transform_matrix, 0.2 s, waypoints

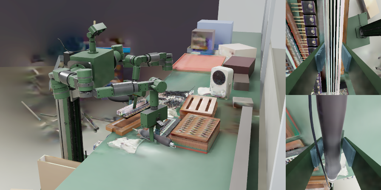R 533 -364 107, 4 -3 -100, -38 -93 1, 37. L 270 -20 107, -6 -18 -98, -95 31 1, 29. Camera 954 -1671 832, -33 88 -34, 94 35 0
right matrix: 0.925 -0.378 0.042 0.533 -0.377 -0.926 -0.025 -0.364 0.048 0.008 -0.999 0.107; gripper: 0.037
left matrix: -0.300 -0.952 -0.065 0.270 -0.934 0.307 -0.181 -0.020 0.192 0.006 -0.981 0.107; gripper: 0.029

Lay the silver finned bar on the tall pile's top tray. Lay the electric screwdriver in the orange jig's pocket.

right matrix: 0.923 -0.382 0.041 0.531 -0.381 -0.924 -0.029 -0.362 0.049 0.011 -0.999 0.110; gripper: 0.000
left matrix: -0.296 -0.953 -0.059 0.272 -0.934 0.302 -0.191 -0.019 0.200 -0.002 -0.980 0.110; gripper: 0.000
